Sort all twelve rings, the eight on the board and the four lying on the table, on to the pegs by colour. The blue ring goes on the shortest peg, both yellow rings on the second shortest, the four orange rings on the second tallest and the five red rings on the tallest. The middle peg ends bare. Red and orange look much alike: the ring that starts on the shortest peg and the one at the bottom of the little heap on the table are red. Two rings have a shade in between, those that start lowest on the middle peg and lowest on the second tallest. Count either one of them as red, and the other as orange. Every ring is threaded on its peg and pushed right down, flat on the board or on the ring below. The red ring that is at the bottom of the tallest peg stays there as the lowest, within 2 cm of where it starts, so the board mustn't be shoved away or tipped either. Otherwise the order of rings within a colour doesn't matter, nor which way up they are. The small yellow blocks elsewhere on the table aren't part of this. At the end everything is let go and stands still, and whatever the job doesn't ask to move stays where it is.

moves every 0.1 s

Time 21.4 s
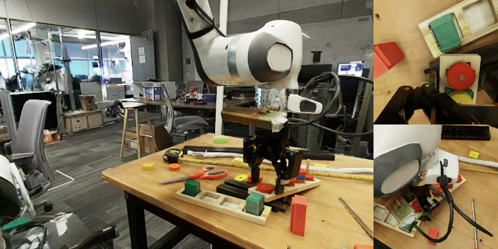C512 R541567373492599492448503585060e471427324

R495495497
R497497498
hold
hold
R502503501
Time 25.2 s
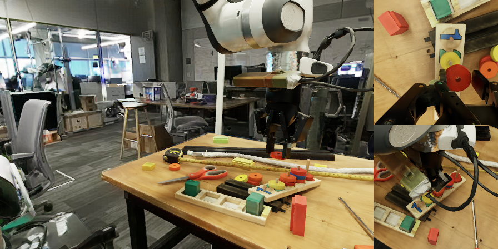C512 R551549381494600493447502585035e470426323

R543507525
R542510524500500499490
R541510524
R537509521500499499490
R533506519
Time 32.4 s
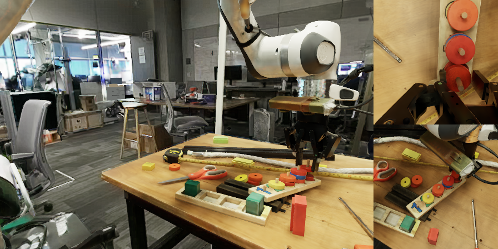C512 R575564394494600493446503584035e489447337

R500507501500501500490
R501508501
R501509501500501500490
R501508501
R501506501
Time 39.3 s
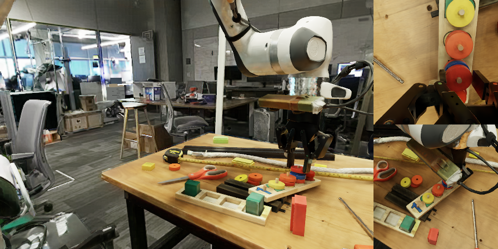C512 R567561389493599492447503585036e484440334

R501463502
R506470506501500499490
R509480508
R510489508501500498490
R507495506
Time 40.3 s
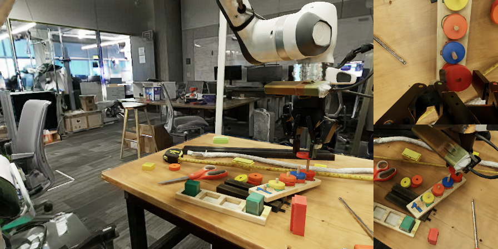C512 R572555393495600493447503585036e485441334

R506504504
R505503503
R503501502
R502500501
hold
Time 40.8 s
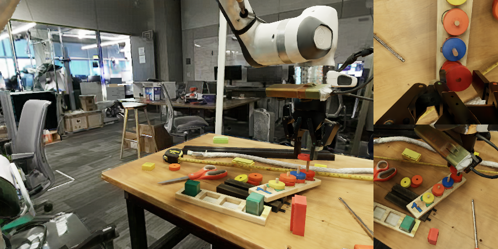C512 R573556394495600493447503585036e486442335

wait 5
R501500500
hold
R502501500
R502501500
R502501500
hold
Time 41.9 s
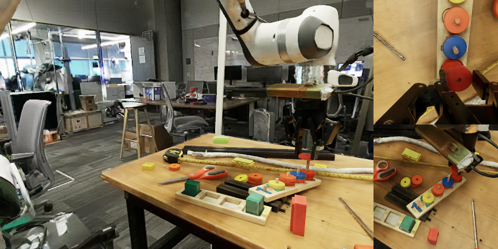C512 R574556394495600493447503585036e486443335

R502501501
hold
hold
R502501501
hold
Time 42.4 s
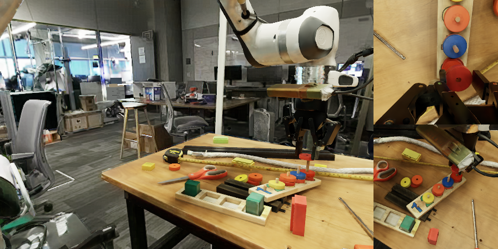C512 R574556395495600493447503585036e486443336

hold
R502500500
R502500500
hold
hold
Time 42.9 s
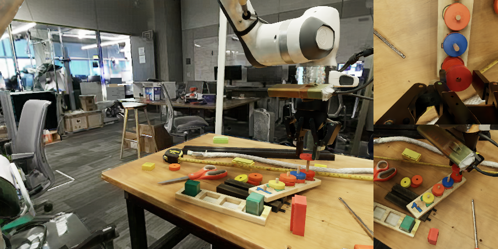C512 R575556395495600493447503585036e487444336

hold
hold
hold
hold
R500501501
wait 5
R500500501
R501501502
hold
hold
hold
hold
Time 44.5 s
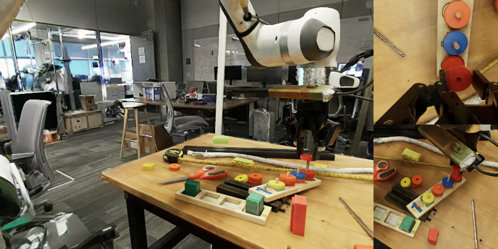C512 R575557395495600493447503585036e487444336

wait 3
R500501500
hold
hold
R500502500
hold
R501503500
R501503500
R501503500
R501504500
R500507500
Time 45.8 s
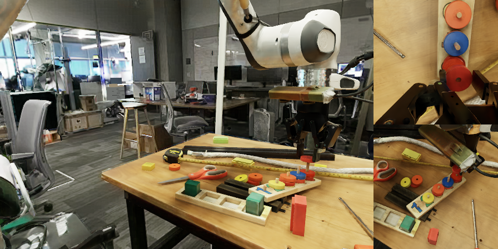C512 R575558395495600493447503585036e488445336

R500509500
R501508501
R501508501500500500490
R501509501
R502507501
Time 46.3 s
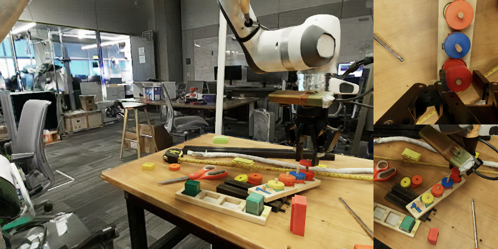C512 R575561394493599492447503585036e488446337

R502508501
R502508501501500500490
R502507502
R502508502
R502509502
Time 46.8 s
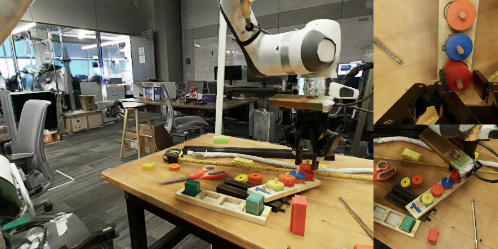C512 R574563394492599491447503585036e489447337

R502507502
R503505502
R503503503
R503502503
R503501503
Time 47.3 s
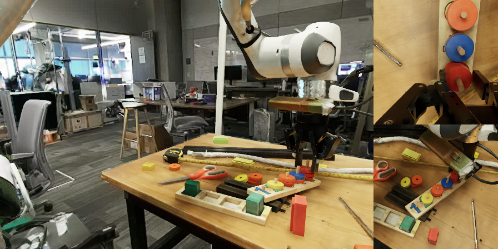C512 R574564394492599491448503585036e490448337

R503501503
R502501503
R501501502
hold
hold
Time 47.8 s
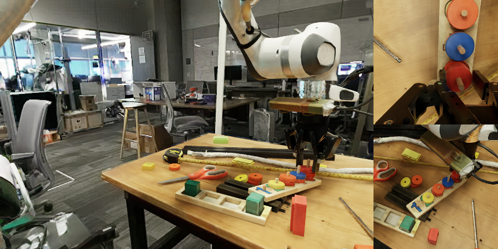C512 R575565395494600492447503585036e490448338

hold
hold
hold
hold
hold
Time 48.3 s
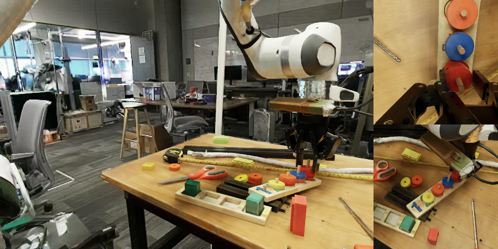C512 R575565395493600493447503585036e490448337

hold
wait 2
R499500499499500500521
R499500499499500500521
R499499499499500500521
R499499499499500500515
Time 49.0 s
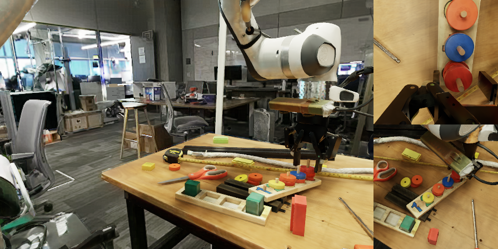C512 R575565395493600493447503585053e490448337

R497492498499500500506
R495485497
R487487492
R481489488
R477493485
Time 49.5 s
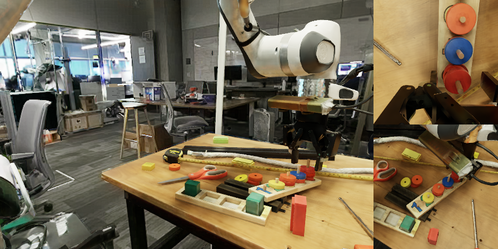C512 R573563393493599493447502585057e489446337

R479495487
R483498490
R487500492
R489502494
R491503494
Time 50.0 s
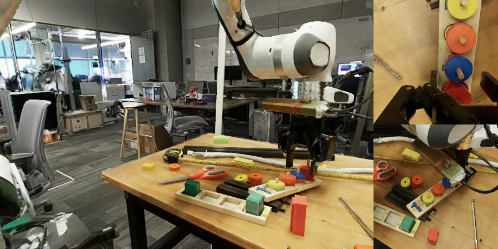C512 R569565391492599492447502585057e487443335

R492503495
R492502495
R493500496
R495497497
R496495498
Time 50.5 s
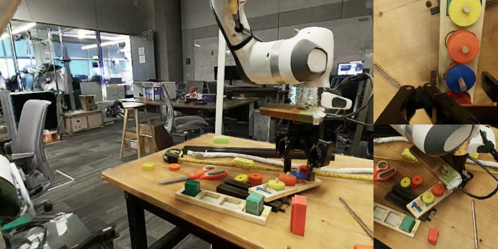C512 R567568389492599492447502585057e486443335

R497494499
R497494499
R497494499
R498495499
R499496499
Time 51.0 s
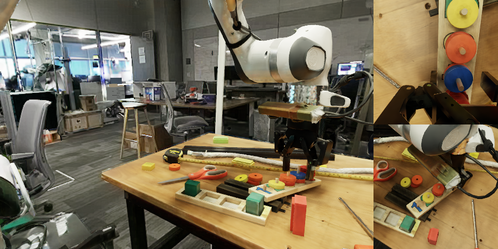C512 R567567389493599493447502585057e486442335

R500498499
hold
R501501498
R502501498
R502501499
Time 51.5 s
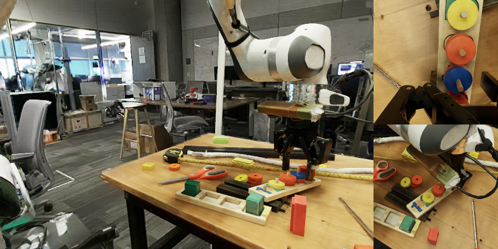C512 R566566389493599492447503585057e485441334

hold
hold
hold
hold
hold
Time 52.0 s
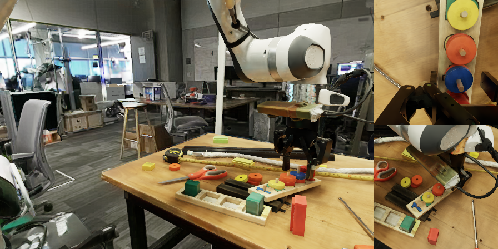C512 R566566389493599492447503585057e485441335

R501501501500501500460
R501501501500500500460
R501501501500500500460
R501501501500500500460
R501501501500500500465
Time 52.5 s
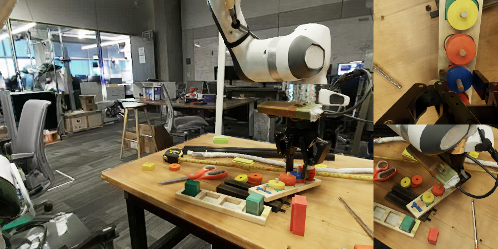C512 R566566389493599492448503585035e485441335

R501501501500500500465
R500497500500500500465
R499493500
R498485499
R496477498
R497471498
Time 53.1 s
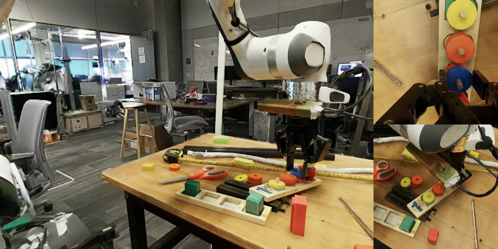C512 R567564390494600493448503585035e484440334

R496468498
R489470493
R483474490
R471484482
R459493474
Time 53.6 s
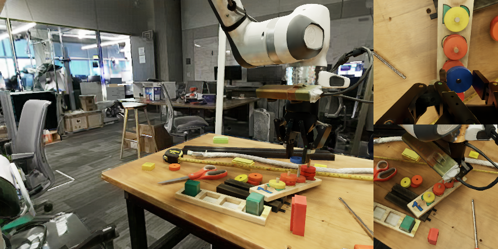C512 R565556389495600493448503585035e481436332

R452498469
R451500469
R454500471
R459499474
R464498477
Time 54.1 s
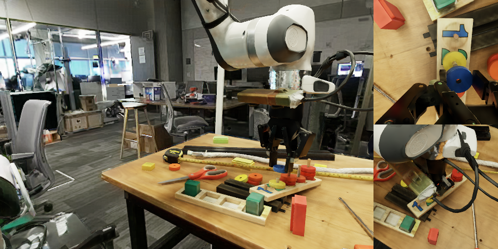C512 R551558380493599492448503585035e474429327

R472496482
R478499485
R483501488
R486503489
R487504491
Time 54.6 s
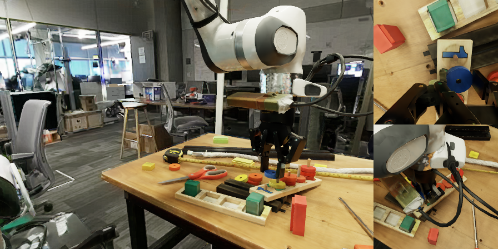C512 R546560377493599492448503585035e471427324

R488503492
R489503492
R491500493
R492499494
R492498495
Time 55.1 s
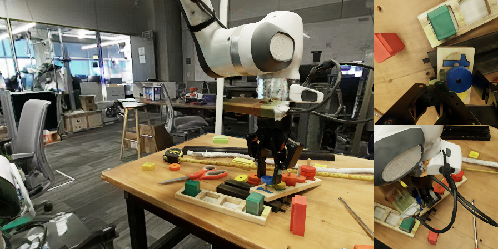C512 R544562375493599492448503585035e470427324

R493497496
R494496496
R495495496
R495495497
R496495497
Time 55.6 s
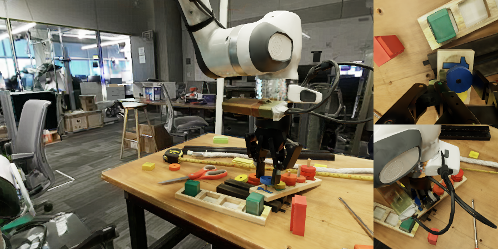C512 R543562375493599492448503585035e470426324

R497497498
R498498499
hold
hold
hold
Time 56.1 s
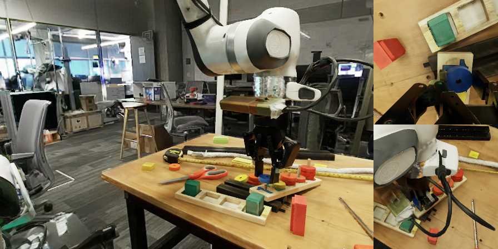C512 R542561374493599492448503585035e468425323

R501502501
R501502501
R501502501
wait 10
R501500500
R500500500
R500501500
R499501500
R499502500
R498502500
R498502499
R498501499
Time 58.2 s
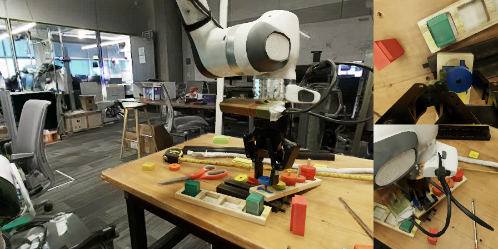C512 R542562374493599492448503585035e469426323

hold
hold
hold
hold
hold
hold
hold
R498500499
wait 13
R499501499
R499501499
R498502499
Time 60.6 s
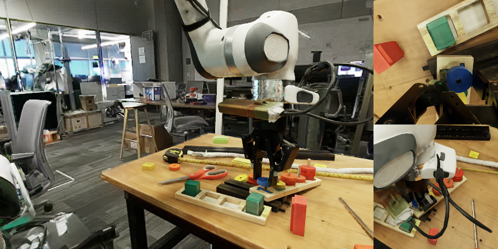C512 R541563374493599492448503585035e469425323

R499502499
R500502499
R500503500
R500503500
R501504500
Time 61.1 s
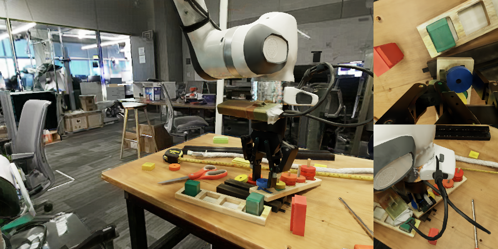C512 R540563373493599492448503585035e469425323

R501504500
R500507499
R499509499500499500490
R499509499
R500507499
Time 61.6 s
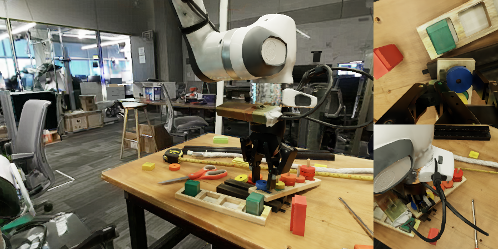C512 R540564373494599492448503585035e469425323

R501506500
R502505500
R502505501
R502505501
R502505501
R502504501
R502504501
R502502501
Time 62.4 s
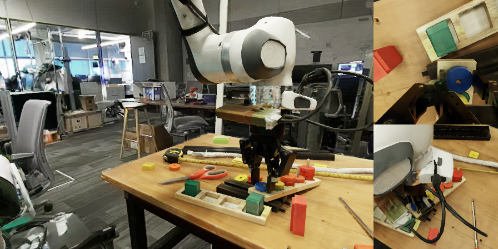C512 R539565373494599492447503585035e469426323

R502501501
R502500501
R502500501
R502500501
R502500501
R502500501
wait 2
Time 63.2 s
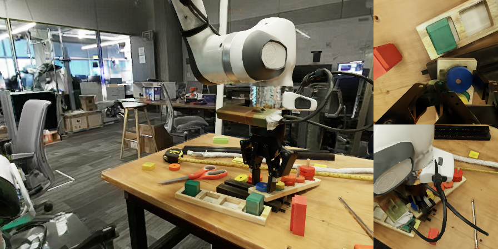C512 R540566373494599492447503585035e469426324

hold
hold
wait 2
R500499499500500501514
R500499499500500501512
R500499499500500501512
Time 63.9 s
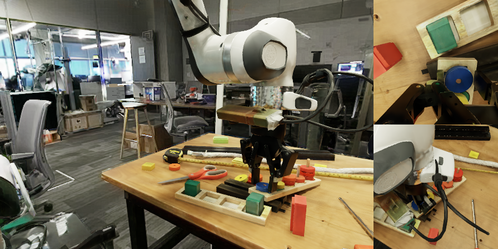C512 R540566373494600492447503584044e470426324

R499498499500500501507
R499488501
R499477502
R492471510501498500500
R484467517502495500500
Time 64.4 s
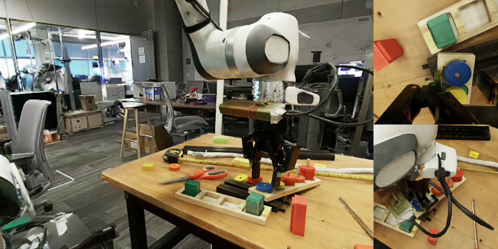C512 R541562375493599492446503584048e469426323

R471473524502491499500
R463481529502489499500
R458488530502488499500
R455494529501487499500
R456495528502487499500
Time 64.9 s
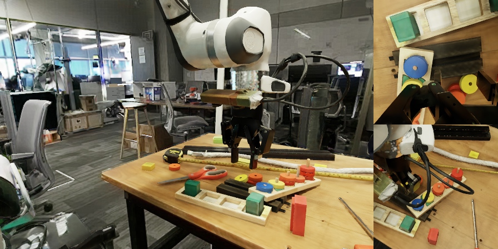C512 R530558388494600493435501576048e464424324

R458495527502487498500
R459495528503486498500
R460495528503486497500
R460495528503486497500
R460495529503486497500
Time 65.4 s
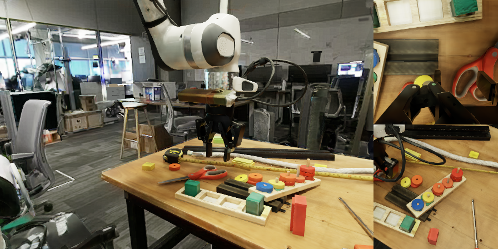C512 R516558400495600494423499564048e461424326

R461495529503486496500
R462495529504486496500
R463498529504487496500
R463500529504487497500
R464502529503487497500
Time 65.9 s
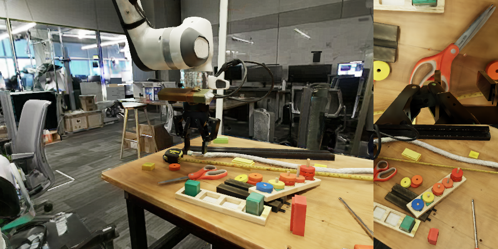C512 R502557413497600497413499550048e458424329

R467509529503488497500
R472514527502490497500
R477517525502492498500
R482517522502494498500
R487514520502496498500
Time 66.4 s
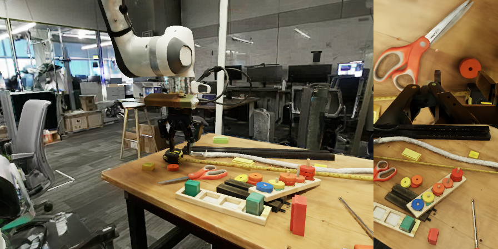C512 R492561421498600498408499539048e457425333

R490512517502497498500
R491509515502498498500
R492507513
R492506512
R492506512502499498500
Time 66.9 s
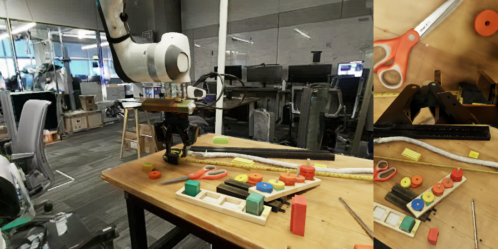C512 R489564424498600499407499535048e458427336

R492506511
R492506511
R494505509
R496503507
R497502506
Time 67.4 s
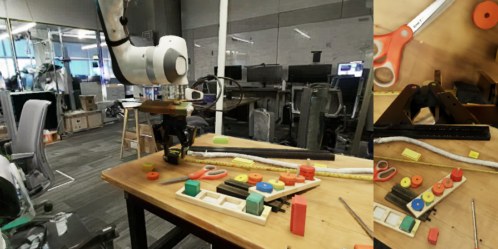C512 R488565426498600499406498534048e459428338

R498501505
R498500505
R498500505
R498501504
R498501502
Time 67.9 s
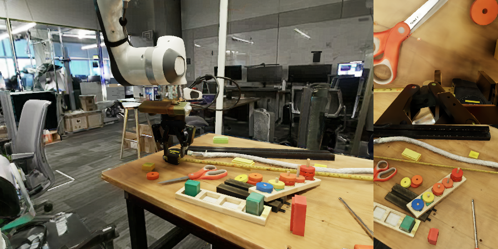C512 R487565427499600500406499535048e459428338

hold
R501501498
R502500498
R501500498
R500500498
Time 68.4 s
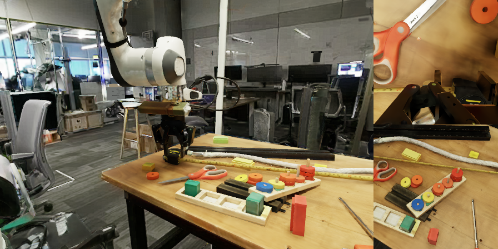C512 R487566428500600500407500536048e458428338

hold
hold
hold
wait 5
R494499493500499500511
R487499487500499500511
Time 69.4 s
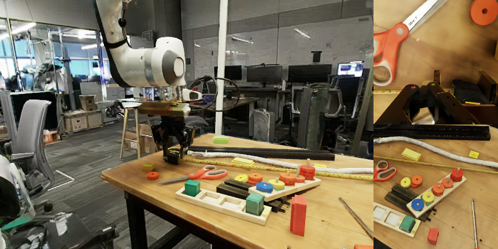C512 R487566427500600500406500535053e458428338

R477500477500499500509
R468498469
R472495473
R471494472
R474494474
